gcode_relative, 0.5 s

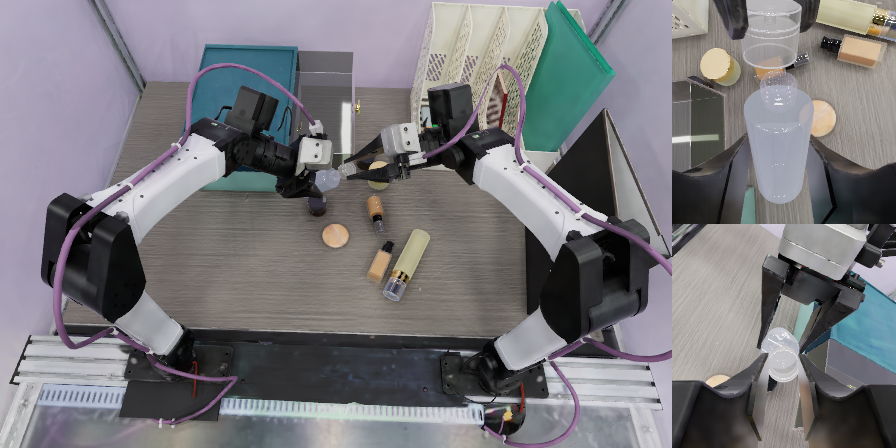R 303 -12 252, -17 97 -18, 85 24 47, 25. L 320 47 178, 6 -84 -54, -98 6 -20, 40. Camera -128 7 834, 48 1 -88, 4 -100 1

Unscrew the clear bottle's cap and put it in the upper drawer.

T1 G91 G1 X-0.1 Y-0.2 Z0.5 A0.0 B0.0 C0.0 S0.0
T2 G91 G1 X0.0 Y-0.2 Z1.4 A-0.3 B0.2 C-0.2 S0.0
